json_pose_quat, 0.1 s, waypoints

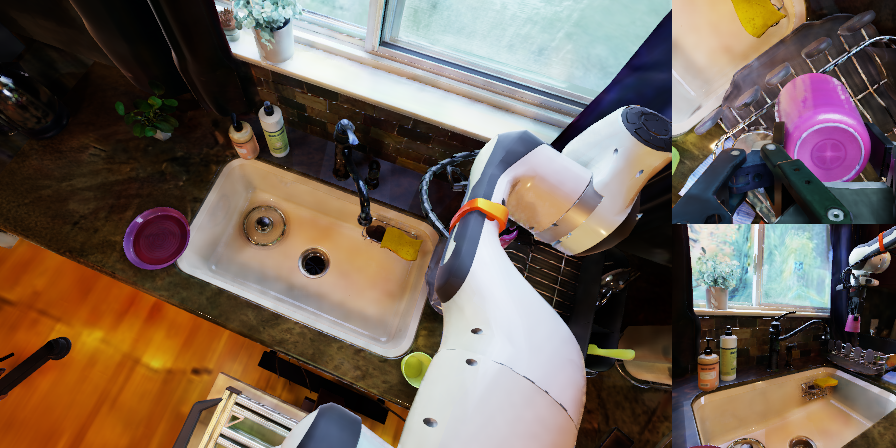R 643 -176 271, 1 0 -100, 81 -59 1, 61. Camera 306 55 912, 31 13 -94, 41 -91 1
{"arm": {"position": [0.643, -0.176, 0.271], "rotation": [0.003, 0.892, 0.453, 0.002], "gripper": 0.061}}

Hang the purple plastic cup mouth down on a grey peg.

{"arm": {"position": [0.687, -0.154, 0.274], "rotation": [-0.001, 0.866, 0.499, 0.000], "gripper": 0.020}}
